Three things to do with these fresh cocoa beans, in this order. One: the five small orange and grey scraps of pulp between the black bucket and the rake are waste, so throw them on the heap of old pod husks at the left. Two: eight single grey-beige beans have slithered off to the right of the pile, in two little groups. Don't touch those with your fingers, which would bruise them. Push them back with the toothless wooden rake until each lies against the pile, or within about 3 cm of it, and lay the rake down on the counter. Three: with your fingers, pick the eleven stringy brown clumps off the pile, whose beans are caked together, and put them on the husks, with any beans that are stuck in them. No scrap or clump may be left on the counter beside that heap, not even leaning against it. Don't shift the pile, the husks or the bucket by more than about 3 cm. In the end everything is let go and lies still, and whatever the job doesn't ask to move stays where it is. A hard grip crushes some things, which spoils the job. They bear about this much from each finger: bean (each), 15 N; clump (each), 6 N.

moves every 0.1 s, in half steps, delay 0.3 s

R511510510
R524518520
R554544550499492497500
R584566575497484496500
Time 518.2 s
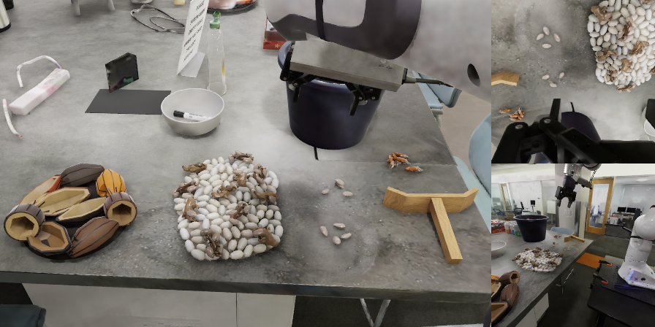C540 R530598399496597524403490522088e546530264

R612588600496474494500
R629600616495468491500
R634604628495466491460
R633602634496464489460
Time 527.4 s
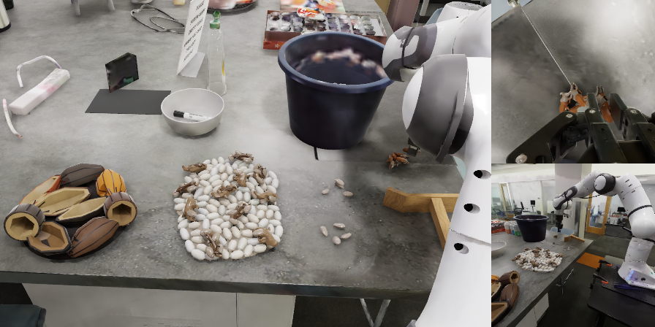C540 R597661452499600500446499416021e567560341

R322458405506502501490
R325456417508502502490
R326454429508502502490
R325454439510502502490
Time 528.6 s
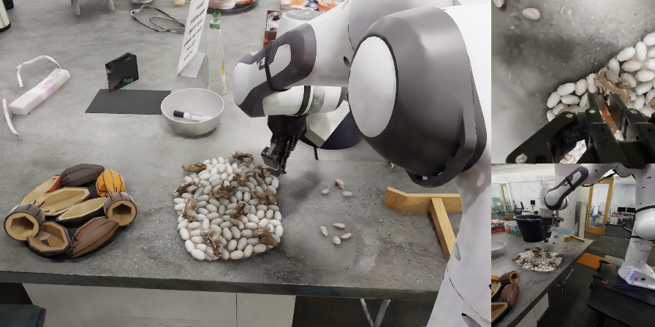C540 R513656425494600503447499415020e544539319

R323462496509502504490
R319466503509502504490
R316470506506502505490
R312474508506502505490
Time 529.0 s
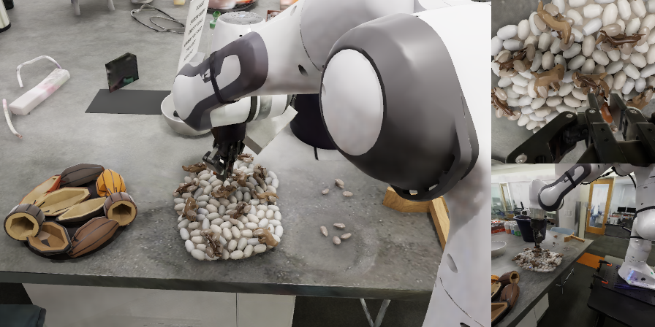C540 R485653419491599505447500415020e538539318

R311474510506502505490
R310474509506502505490
R310474509505504504490
R310474509503504504490
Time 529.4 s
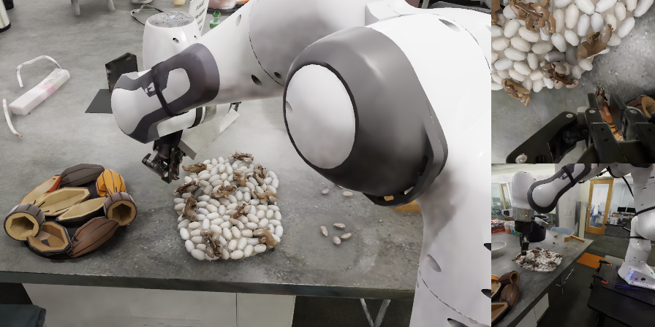C540 R457652415489599508447502415020e530542321

R310472509503504504490
R322476511
R337482513503502504490
R373496520
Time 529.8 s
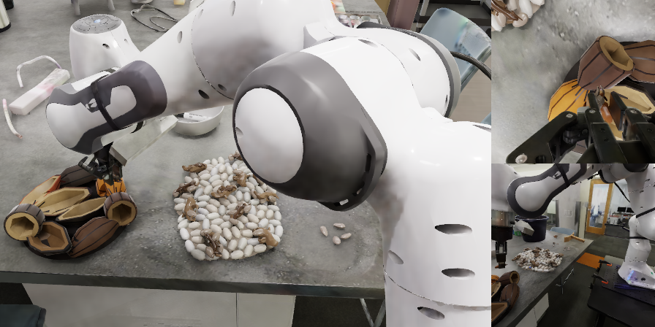C540 R428651412486598511447502415020e520549326

R405508524
R436532527
R456552528
R473548525
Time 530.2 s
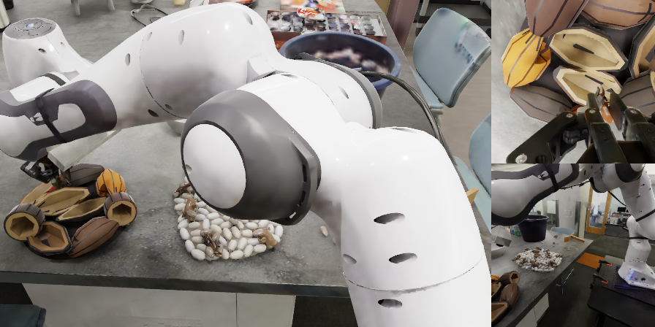C540 R405652409484598511447501415020e508560330

R483536523
R487508523506502501490
R490486522506502501490
R492472521506502501520
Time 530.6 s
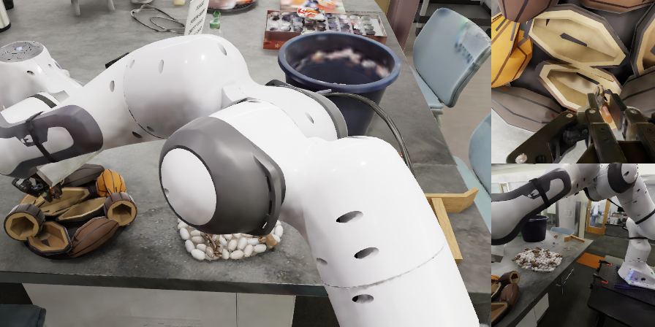C540 R399662410485598510447500415020e503568333

R492466521506502501520
R493468519506502501520
R494470517506502501513
R497476512
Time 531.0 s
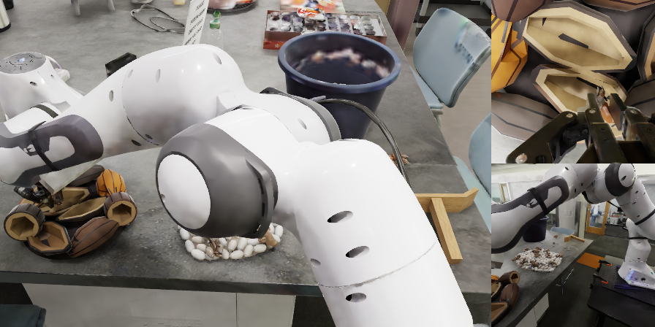C540 R398666410484598510447500415024e502571334

R499484506
R504490502
R507496499
R508498497
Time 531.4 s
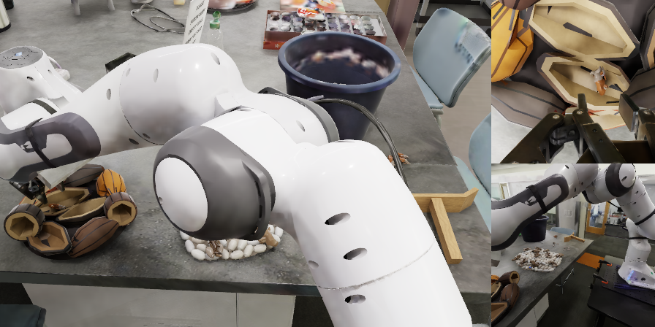C540 R397663413484598513446502416040e501571334

R506498496
R504498495
R505498494
R505498494
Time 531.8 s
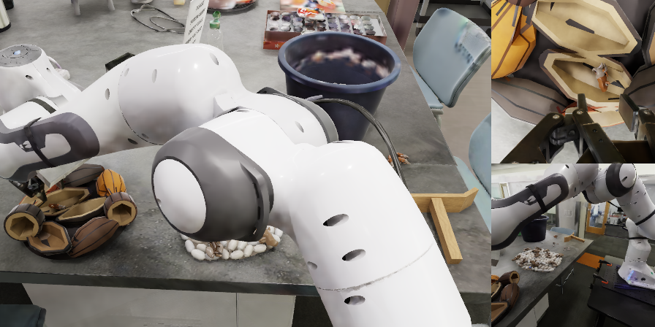C540 R397662413484598514446503416040e501571334

R504500495
R504500495
R503502495
R502502496
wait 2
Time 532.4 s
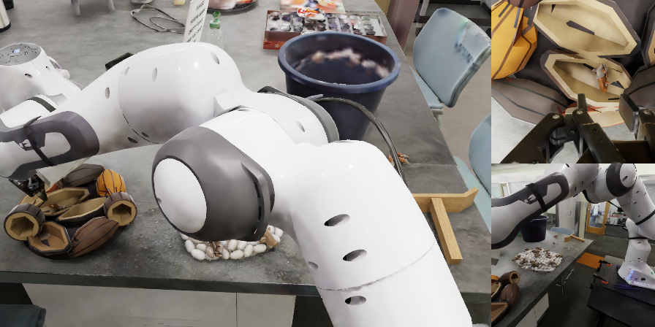C540 R397662413484598513446503416040e501570333

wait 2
R500482500
R500464500
R513432502
R528406502
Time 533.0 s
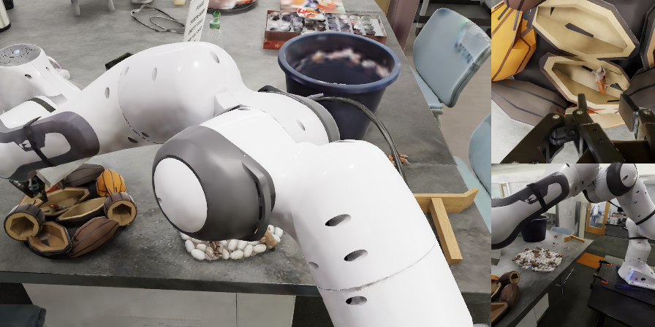C540 R398662413485598513446503416040e501570333

R566414505497496501500
R602434504495492502500
R647468503495486502500
R678494502495482502500
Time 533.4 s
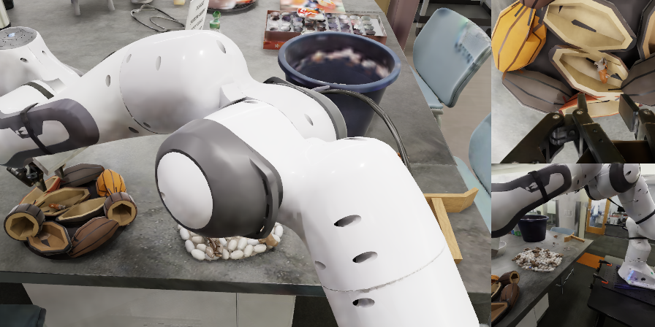C540 R399653414485598515445504416040e504566332

R691506502496482505500
R696508498497480505500
R692506496498480508500
R689502494500480509500
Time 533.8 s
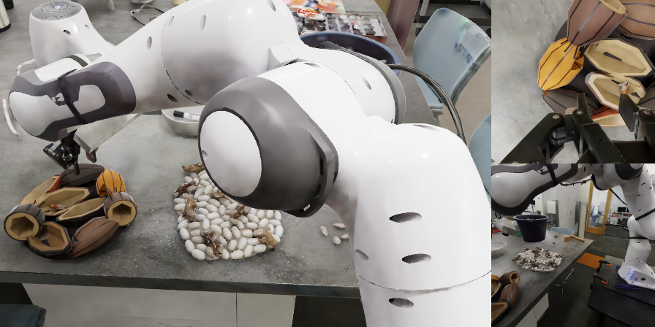C540 R420647417485598513448503415040e515555329

R685500497503480508500
R681498501505480509500
R677496504505480509500
R675494510505480509500
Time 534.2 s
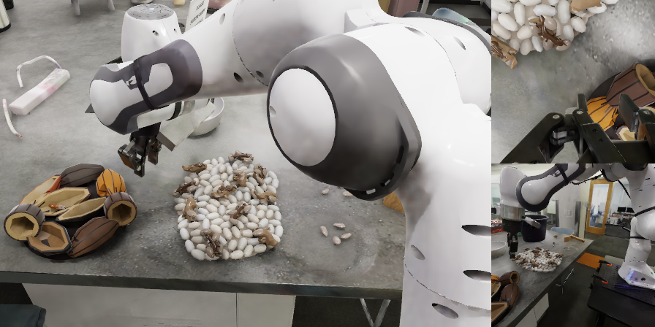C540 R451649419484598509453500412040e530544324

R673492513506480510500
R670492519507480508500
R669494522507480508500
R670494525507480508500
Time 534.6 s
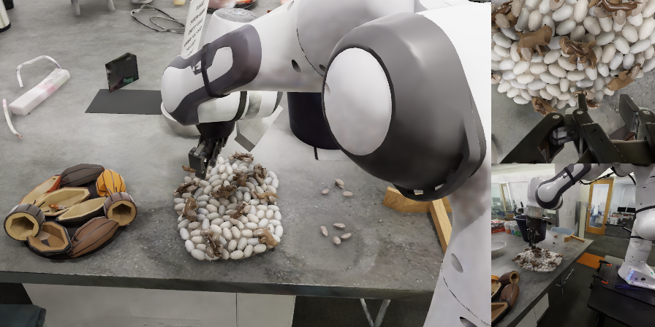C540 R482651420482598506459498409040e539538317

R668494529506480507500
R669492531505478509500
R667492539505478509500
R667492548505476509500
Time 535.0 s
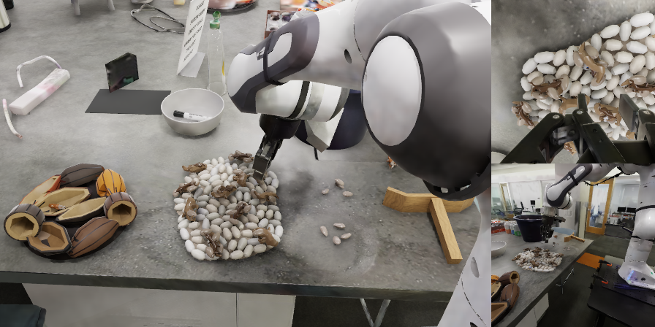C540 R511652422480598506465498406040e546536313

R666492561506476510500
R662494574506478512500
R660502591506480512500
R661508605504482511500
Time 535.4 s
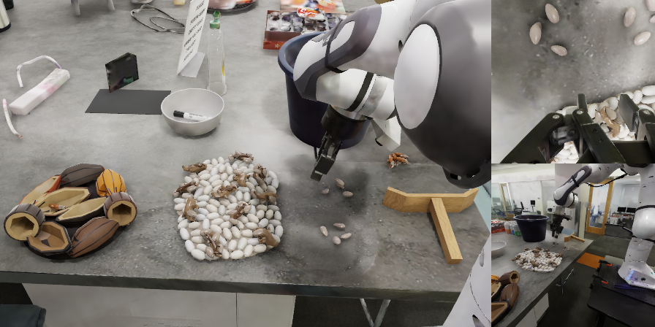C540 R541653423479598504472498404040e553536313

R658512624504482511487
R658516639505482509487
R653518650505480509489
R648520659504480506500
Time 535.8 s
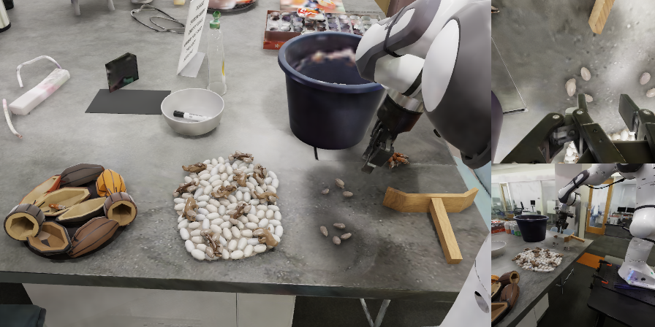C540 R567652429476597504477498403039e561540319

R627526648504482506500
R608532635505482504500
R572552609505486504500
R545568588505488503500
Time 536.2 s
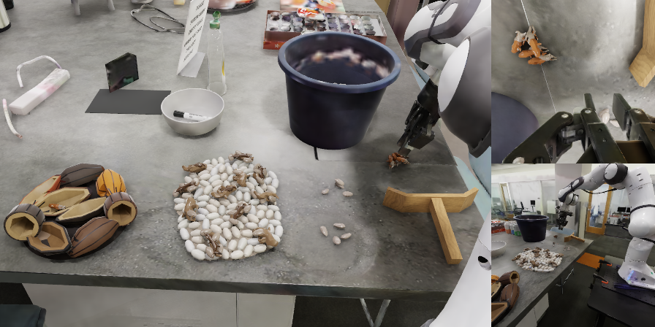C540 R589652443473596502482497402027e571552332

R520570565505490503500
R506564549505490503500
R500542538506490501500
R500522533506490501500
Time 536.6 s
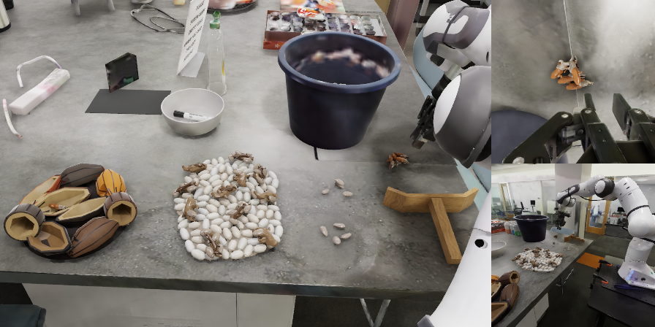C540 R600657455472596501484497401027e578568343

R503510530507492499500
R504506529507492499500
R505508527507492499500
R504510524506492501500
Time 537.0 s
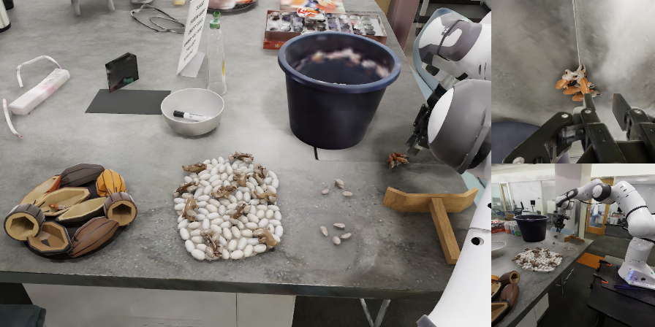C540 R599663457471596501485496401027e579573346

R505510522504494500500
R505506518
R505500513
R503496508
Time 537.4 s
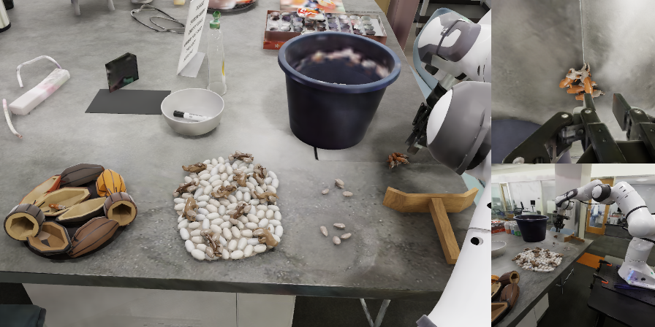C540 R599664458471596501487498401027e579574347

R501494503
R499494497
R498496495
R498500495
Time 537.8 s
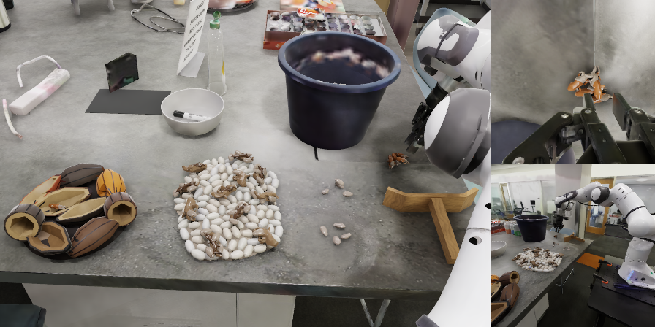C540 R600665461471596503488499401027e579577348

R498500495
R498500495
R498500495
R498500495
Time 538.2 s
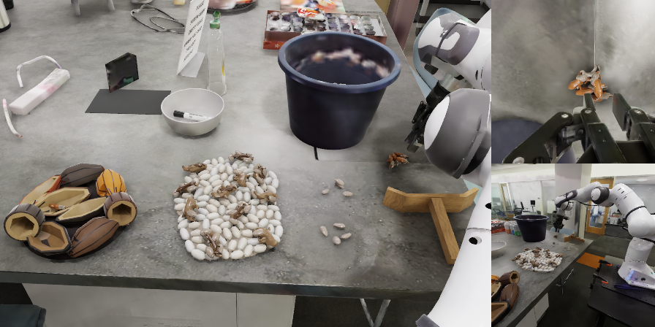C540 R600664461471596502489499401027e580577348

R498500495
R498500495
R498500495
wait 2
R501496498
R500496500
R500496500
hold
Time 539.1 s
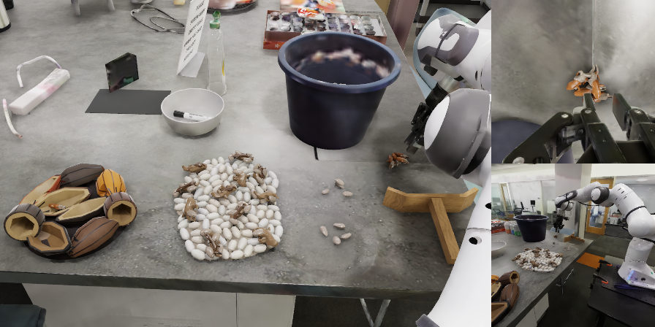C540 R600665460471596502489499401027e580577348

hold
hold
hold
hold
hold
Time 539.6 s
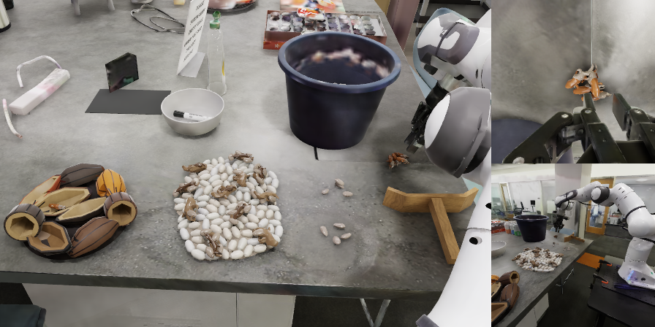C540 R600664460471596502489498401027e579577348

hold
hold
R497510501
R493522501
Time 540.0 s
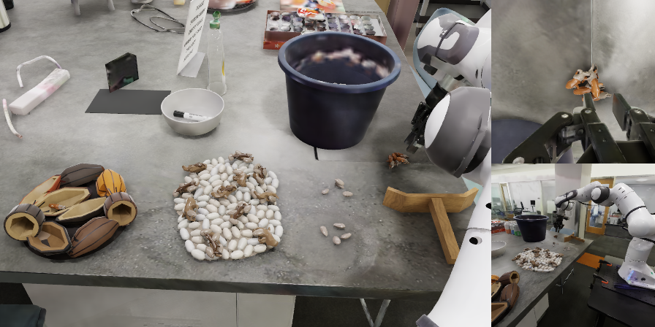C540 R600664460471596502489499401027e579577348

R487538500
R481548502
R481546502
R482542505
R486534507
R487530509
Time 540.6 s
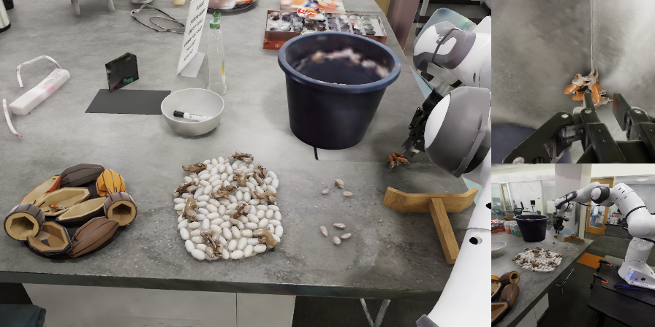C540 R599669459471596502488499401027e579577348

R490524511
R495518511
R497514512
R497512512
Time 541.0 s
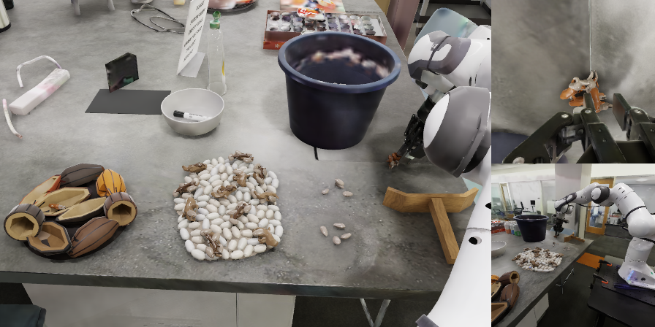C540 R597673459471596502488498401027e579577348

R497512512502500501491
R497510512502500501491
R498508510502500501494
R499506506
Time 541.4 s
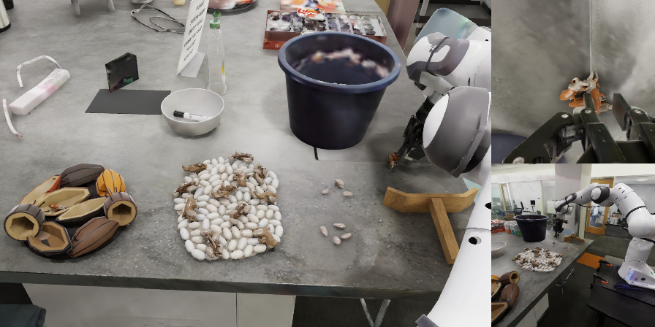C540 R596673459471596502488499401026e579577348

R499504506
R500502504
hold
hold
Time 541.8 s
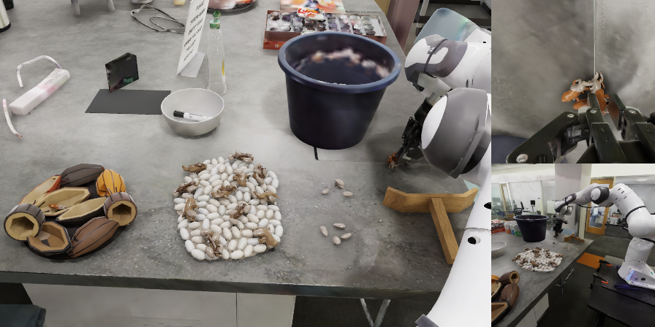C540 R596674460471596503488499401018e579577348

R500496500
R500496500
R500496500500500500481
R500496500500500500481
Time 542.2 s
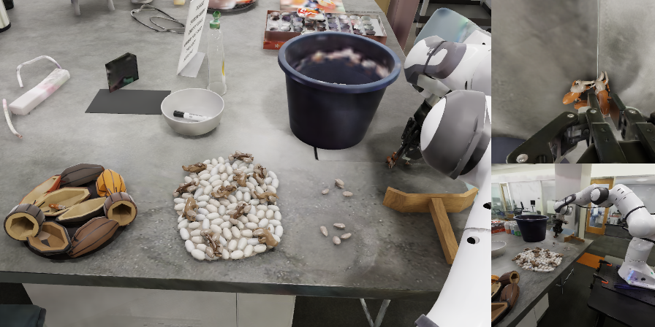C540 R596675460471596503488499401018e579578349

R501496498500500500484
R499498497500500500490
R498500495499500502493
R498502495499500502493
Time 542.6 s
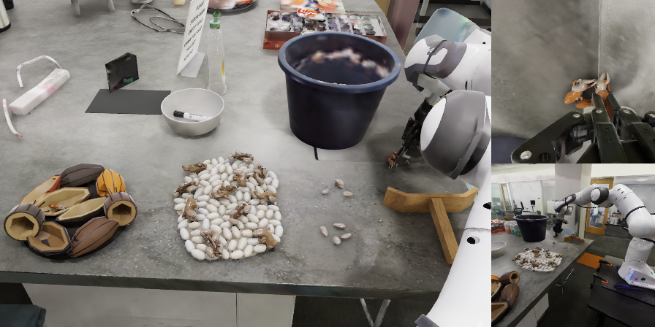C540 R596675461471596503488500401008e579578349

R498502495499500502493
R498500495
R498500495
R498500495
R498500495
R500500496
R500500496
R500500496
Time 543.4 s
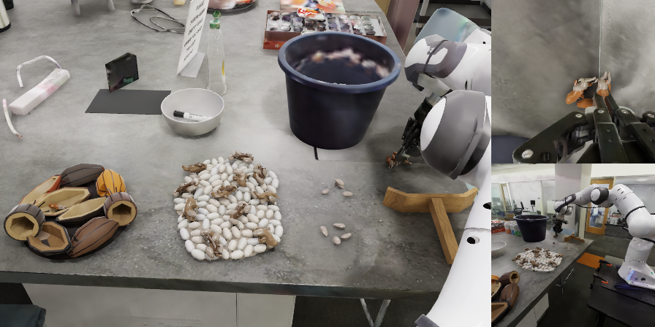C540 R596675461471596503488500401006e579578349

R500498496
R500498496
hold
hold
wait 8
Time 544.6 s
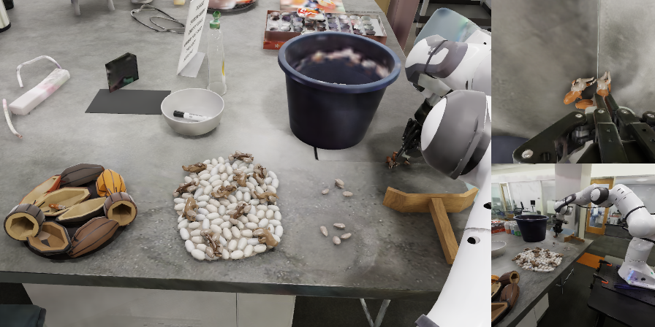C540 R596675460470595503488499401006e579578349

hold
hold
hold
R502482501
